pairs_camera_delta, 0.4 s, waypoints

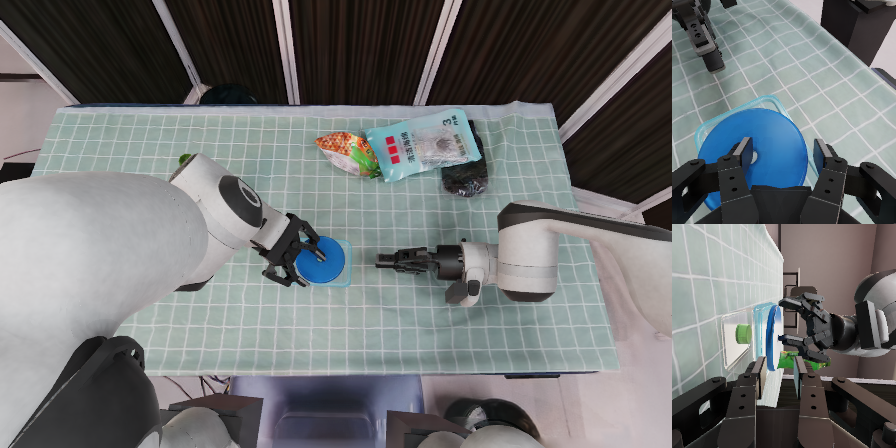R 104 80 766, -99 -1 10, -9 -37 -92, 26. L -53 95 764, 58 56 59, -52 81 -26, 55. Camera 831, 2 -37 -93

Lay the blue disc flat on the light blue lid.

R: grip=+1 | L: position x=+0 y=-3 z=-11 rotation rx=+0.0 ry=+0.1 rz=-0.1 grip=+6
